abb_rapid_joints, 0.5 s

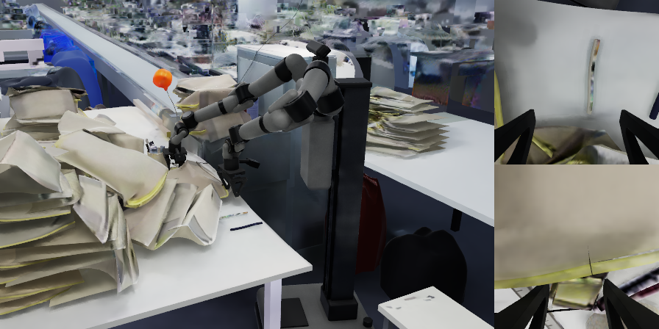R joints -49 25 -35 -34 -49 -19 -61, 559 -357 16, 8 -11 -99, 96 26 5, 46. L joints -65 59 -84 -117 -30 -12 -62, 325 122 98, -2 -3 -100, -39 92 -2, 74. Camera 443 1799 812, -10 -93 -34, -99 10 0
T_ROB_R: MoveAbsJ [-48.7,24.6,-35.4,-34.2,-48.5,-18.6,-61.3], vmax, fine, tool0;
T_ROB_R: g_MoveTo 46.4;
T_ROB_L: MoveAbsJ [-65.4,58.9,-83.9,-117.1,-30.3,-12.4,-62.3], vmax, fine, tool0;
T_ROB_L: g_MoveTo 73.6;

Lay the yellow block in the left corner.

T_ROB_R: MoveAbsJ [-55.3,28.1,-52.2,-35.9,-35.6,-13.2,-58.8], vmax, fine, tool0;
T_ROB_R: g_MoveTo 2.9;
T_ROB_L: MoveAbsJ [-65.0,59.5,-81.4,-117.6,-23.7,-9.1,-60.7], vmax, fine, tool0;
T_ROB_L: g_MoveTo 87.8;
